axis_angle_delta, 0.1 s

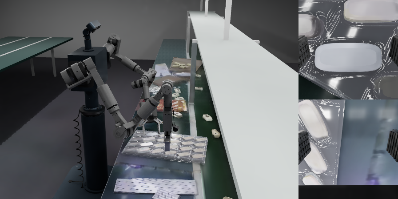R 461 -419 87, 2 -3 -100, 0 -100 3, 81. L 358 -165 22, 19 -51 -84, -94 -34 0, 81. Camera 504 -1776 834, -9 93 -34, 99 10 0

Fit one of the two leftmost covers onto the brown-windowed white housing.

left position: 0.0 0.0 0.0; rotation: 0.75 -0.45 0.49 0.1
